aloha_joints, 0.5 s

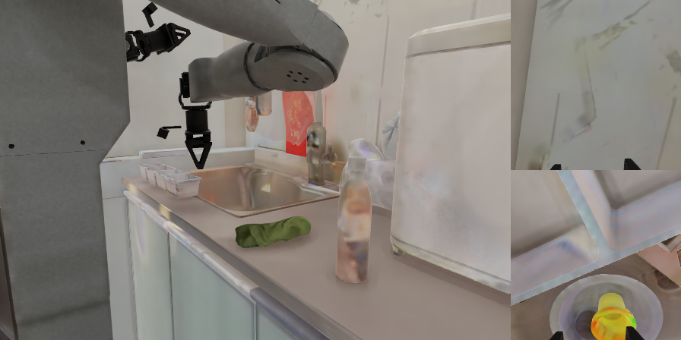R joints -64 -22 95 111 28 -24 86, 355 107 843, 2 0 -100, 36 93 0, 29. L joints -21 23 15 -150 35 18 -27, 417 347 1220, 93 21 30, 17 -97 16, 30. Camera -10 -785 1002, 51 84 -18, 85 -52 0
[-0.375, 0.400, 0.270, -2.625, 0.618, 0.319, -0.466, 0.33, -1.110, -0.383, 1.650, 1.939, 0.494, -0.415, 1.501, 0.32]

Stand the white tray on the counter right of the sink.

[-0.375, 0.400, 0.270, -2.625, 0.618, 0.319, -0.466, 0.33, -1.175, -0.235, 1.705, 1.970, 0.526, -0.326, 1.541, 0.32]
